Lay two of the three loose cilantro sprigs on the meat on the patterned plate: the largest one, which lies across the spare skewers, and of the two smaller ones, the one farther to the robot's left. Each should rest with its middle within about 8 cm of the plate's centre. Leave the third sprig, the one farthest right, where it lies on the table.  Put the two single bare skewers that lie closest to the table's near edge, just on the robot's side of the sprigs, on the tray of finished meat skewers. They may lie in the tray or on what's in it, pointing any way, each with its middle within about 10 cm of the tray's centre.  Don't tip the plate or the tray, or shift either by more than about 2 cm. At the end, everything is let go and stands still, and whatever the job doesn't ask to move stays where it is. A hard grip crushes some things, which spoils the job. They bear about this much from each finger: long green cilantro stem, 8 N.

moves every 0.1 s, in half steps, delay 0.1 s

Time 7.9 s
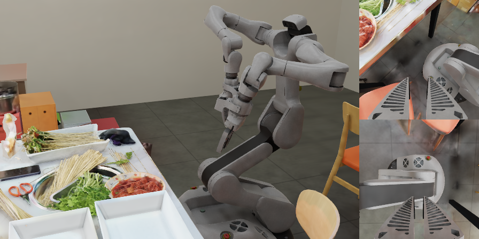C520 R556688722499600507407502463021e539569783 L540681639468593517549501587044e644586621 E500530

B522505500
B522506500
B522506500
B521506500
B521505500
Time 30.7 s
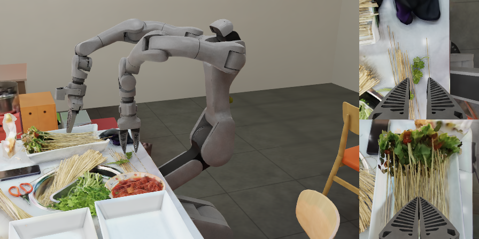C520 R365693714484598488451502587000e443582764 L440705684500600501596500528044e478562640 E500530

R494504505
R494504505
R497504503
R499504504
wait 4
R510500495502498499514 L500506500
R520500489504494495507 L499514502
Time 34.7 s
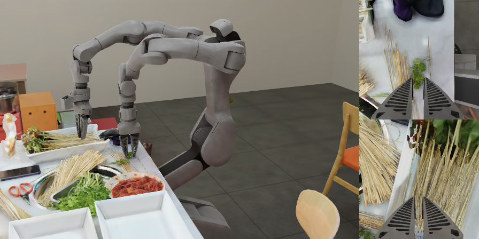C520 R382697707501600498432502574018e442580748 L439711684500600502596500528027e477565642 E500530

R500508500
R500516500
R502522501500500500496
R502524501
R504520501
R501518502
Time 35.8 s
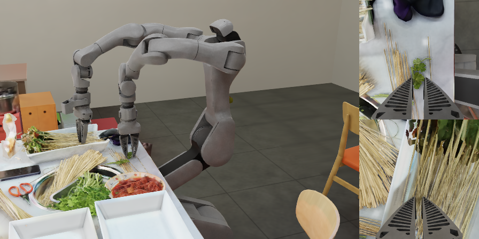C520 R382703707501600498433502574014e442583747 L439711684500600502596500528027e477565642 E500530

R500502492500498500495
R502502494500500500495
R502502501501500498495
R503504503501500498495
R502504507
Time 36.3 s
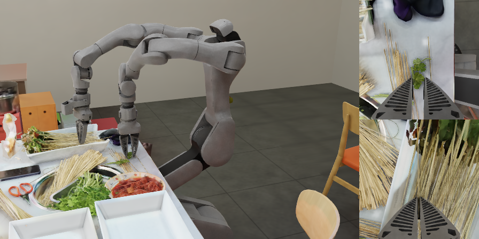C520 R382703706501600497432502574002e442583746 L439711684500600502596500528027e477565642 E500530

R502504507
R503502505
R501502504500500500508
hold
hold
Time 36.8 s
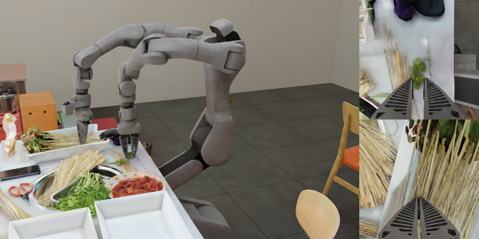C520 R383704707501600498432502574002e442583747 L439711684500600502596500528027e477565642 E500530

R495498496
R497498497
R497498497
hold
hold
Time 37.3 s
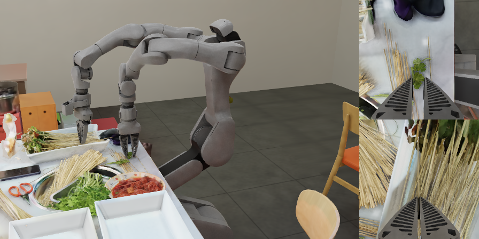C520 R382704707501600498432502574002e442583747 L439711684500600502596500528027e478565642 E500530

hold
R498492499 L504492487
R496482501499502502500 L506484475
R495472503496504505500 L506466460502496501500
R496466499492506506500 L506452454502494501500
R492462498491506508500 L505444449501492502500
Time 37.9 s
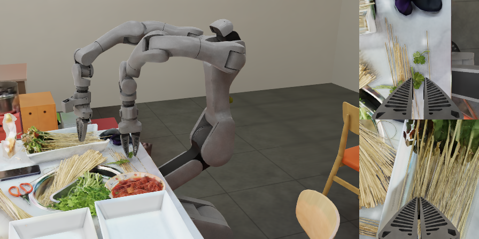C520 R381701708498600497433501575002e442579750 L441706679500600502596499529027e479561637 E500530

R490464499491506508500 L508444448501492502500
R490466499491506508500 L506444445502492501500
R485470502492508506500 L508452440502492501500
R482474505494510505500 L510460432501492502500
R481476507494510505500 L511462430501492502500
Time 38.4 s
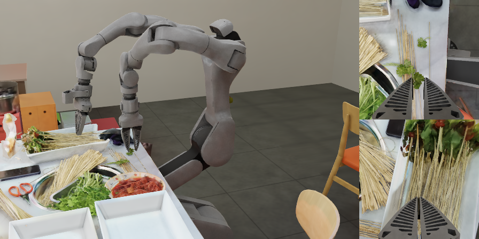C520 R378693708491599492438501578002e443572759 L445694666500600504594499535027e486551624 E500530

R488484505496506505500 L503472451
R483490507497508503500 L503482449501496502500
R478494512498512501500 L509488436501494502500
R471496518498514501500 L511486428501492502500
R485504514500510500500 L504488451
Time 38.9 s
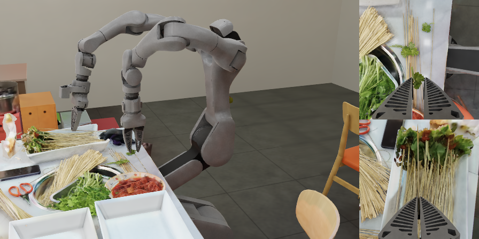C520 R372689709486598489444501583002e444571762 L448690651499600505592499540027e494546611 E500530

R490508514500510500500 L505492449501496502500
R488510513498510501500e499516510 L511498436501494502500
R483510514498510501500 L514498427502492501500e545510436
R489508507498508499500 L506496452e533510454
R493512504 L510500447502494501500
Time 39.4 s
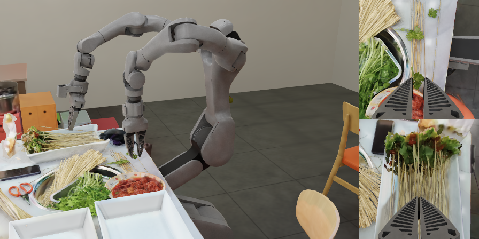C520 R367690713483598490451501587002e444573763 L451688637497600506590500544027e503546600 E500530

R493518502 L514502433501494502500
R493520504 L511498428501494502500
R498516506 L506494452
R503516503 L504494451501496502500
R504518501 L509498438501494502500
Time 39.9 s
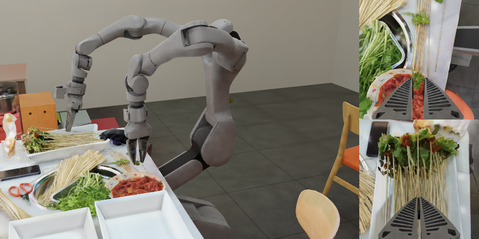C520 R364692714483598489452501588002e443576762 L455689623497600507588499548027e512547591 E500530

R501518502 L511498428503492503500e557516457
R502514501 L504496451503496503500e543514467
R502510501 L509500450501494502500
R504506499 L511504436501494502500
R504504499 L511502430501492502500
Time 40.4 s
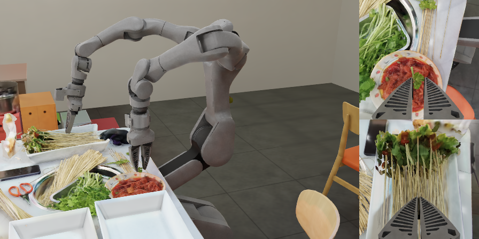C520 R364694714483598489452501588002e443578761 L459690608496600508585499552027e522549584 E500530

R504504499 L500498452501494502500
R504504499 L497508463
R504504501 L499520462
R504504501 L502522465e515522486
L502518471499498502500e515522486
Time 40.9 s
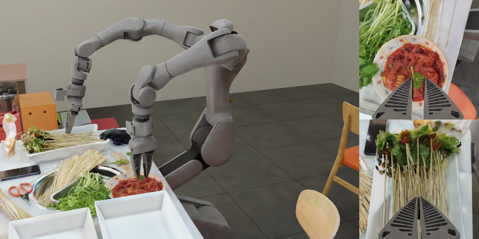C520 R364695714483598489452502588002e443578761 L461692597495599509584499554027e528552580 E500530

L505514478
L501514482
L498512487
L500514487
L498514487
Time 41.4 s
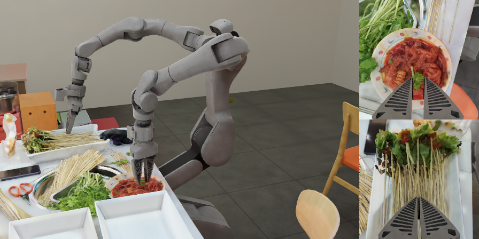C520 R364695714484598489452502588002e443578761 L462696594495599509584499555027e529555578 E500530

L498514487
L498516487
L497512489
L499506491
L497502491
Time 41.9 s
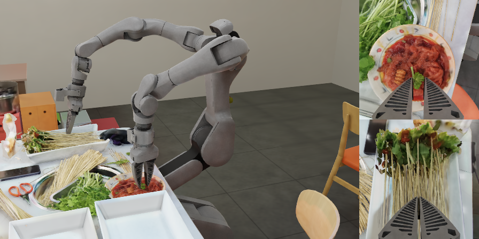C520 R364695714484598489452502588002e443578761 L462699593495599509583499555027e529556578 E500530

L497502491
L496500493
L498500493
L497500495
L499500496
hold
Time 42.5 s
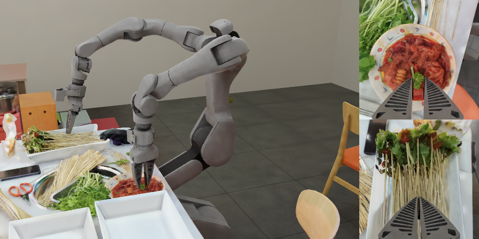C520 R364695714484598489452502588002e443578761 L462699593494599509584500555027e529557578 E500530

hold
hold
R500500500499500502520 L501500498500500500516
R500500500499500502520 L500500500500500500516
R492494500499502502513 L499500502500500500510
R494496500
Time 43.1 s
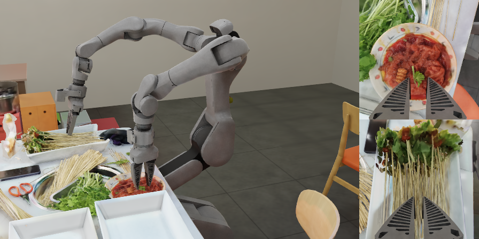C520 R364695714483598489452502588019e443578762 L462699592494599509583500555041e529557578 E500530

hold
R505502497
hold
hold
hold
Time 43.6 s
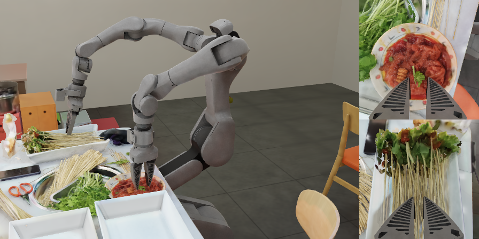C520 R364695714483598489452501588020e443577762 L462699592494599508584500555041e529556578 E500530

R498498499 L500500500
L500498500
R505482497 L499490502
R510466495 L499484502
R527452487500498500500 L498476506
R539444483502494501500 L500470508
R526458485 L498478506
R532474478502484499500 L495474511
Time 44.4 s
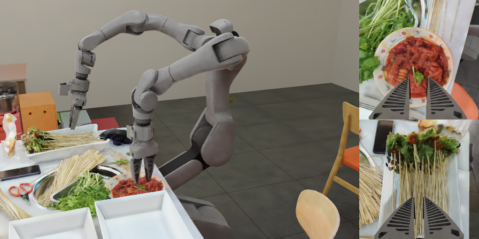C520 R370686712484598490451501587020e444570765 L462694593494599508584500555041e530554578 E500530

R551486472505470497500 L495468517
R566494468507462498500e504486507 L495470517e506494500
R568502469507462498500e503494509 L495476515e504498499
R547508483503476497500 L500490508
R545508482503476497500
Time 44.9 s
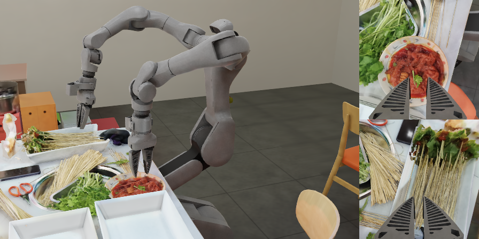C520 R382684707488599491431498572020e446566766 L460688597494599508583500555041e531552579 E500530

R556508475507468498500
R546506479505476497500
R546506479505474497500
R556508475507466498500
R546506479504476499500
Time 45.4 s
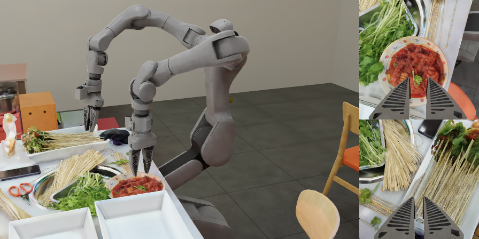C520 R393687702492599492416497555020e446565766 L460688597494599508583500555041e531552579 E500530

R546506480504476499500
R552508474506468500500
R541506475504474499500
R544506474504474499500e495506488
R553506470504468499500e495508484
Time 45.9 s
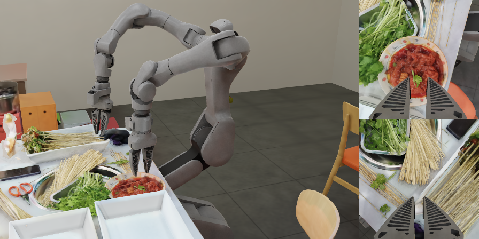C520 R404688697494600495406496535020e446563763 L460688597494599508583500555041e531552579 E500530

R549512484506476495500
R549512484506476495500
R558512476507468498500
R546510480504474499500
R546510479504474499500
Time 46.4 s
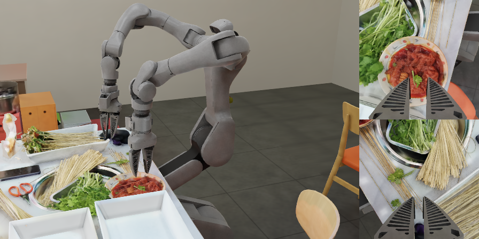C520 R416690692497600499401497512020e445563758 L460688597494599508583500555041e531552579 E500530

R555510471505468497500
R546506474505474497500
R545510476504472499500
R557514471504466499500e495510467
R544512478503476497500e495512475
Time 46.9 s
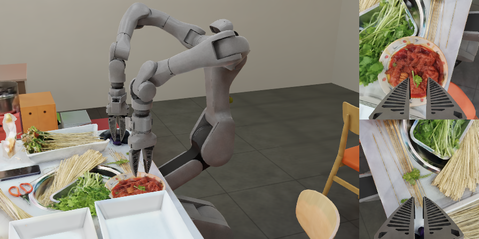C520 R426692687498600502401498488020e445562752 L460688597494599508583500555041e531552579 E500530

R542518486507476498500
R548520481509466499500
R563530473507468498500
R564536469503478497500
R554536475502484499500e495532467
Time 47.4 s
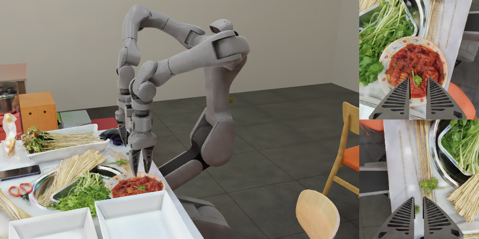C520 R438697682499600507406501466020e445564744 L460688597494599508583500555041e531552579 E500530

R544536480501490498500e495536475
R532536491
R526530491
R526524491
R517518493
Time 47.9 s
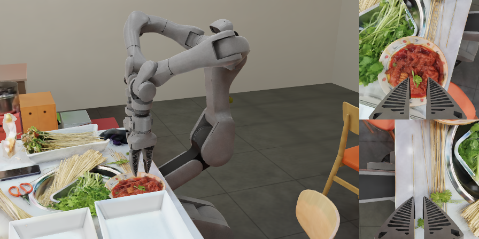C520 R446704677499600507408502461020e444570738 L460688597494599508583500555041e531552579 E500530

R512516495
R509514497
R509512497
R510512495
R510512495
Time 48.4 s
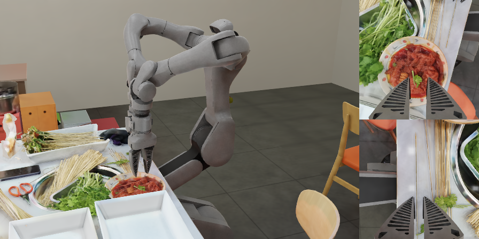C520 R449708676499600507408502461020e444573736 L460688597494599508583500555041e531552579 E500530

R510512495
R507508496
R503504497
hold
hold
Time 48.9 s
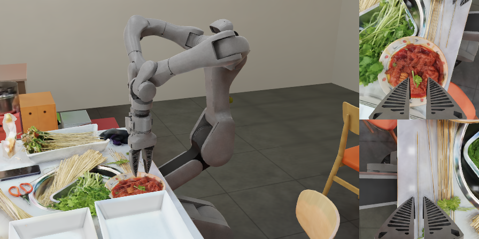C520 R450709676499600507408502461020e444575735 L460688597494599508583500555041e531552579 E500530

hold
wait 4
R502504501
R502508501
R500512500
R498514501
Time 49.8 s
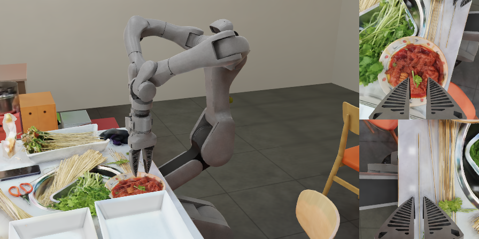C520 R451710676500600507408503461020e444576735 L460688597494599508583500555041e531552579 E500530

R496514501
R494512500
R494510498499500502495
R496510499499500502495
R498510501500500500495
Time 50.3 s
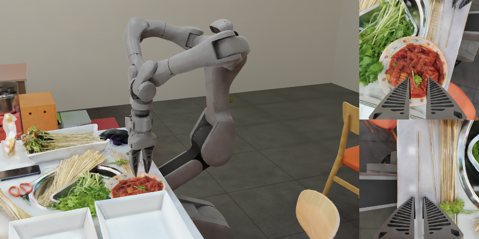C520 R451712676500600508408503461018e444577734 L460688597494599509583500555041e531552579 E500530

R498508501500500500495
R498506501500500500495
R496506501
R496506501
R498506501
